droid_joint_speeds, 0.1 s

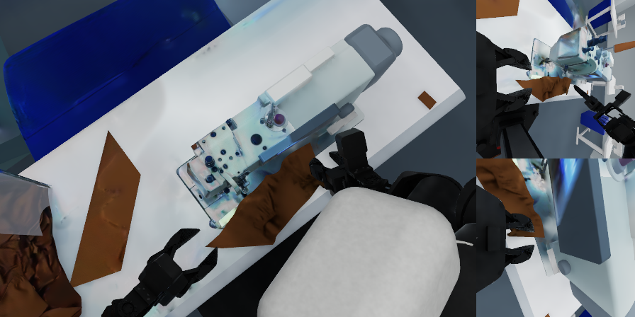R joints 47 0 0 -151 -30 61 -35, 232 -234 56, 52 -17 -84, -30 -96 1, 35. L joints 31 43 -4 -135 -2 26 -57, 241 104 102, 11 -75 -65, -99 -15 0, 48. Camera 192 51 1015, 17 -12 -98, -60 -80 0

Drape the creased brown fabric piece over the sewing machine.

[0.03, -0.09, -0.02, 0.02, -0.03, -0.08, 0.00, 0.63, -0.49, 0.54, 0.12, 0.49, 0.06, -0.28, -0.58, 0.56]
